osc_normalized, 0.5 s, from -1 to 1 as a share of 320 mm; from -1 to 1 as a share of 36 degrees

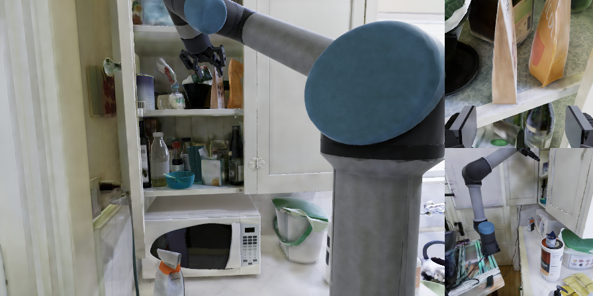R 524 55 767, 53 -63 -57, -76 -65 1, 60. Camera -148 424 609, 85 -52 -11, -53 -85 -1

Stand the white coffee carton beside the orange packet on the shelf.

done
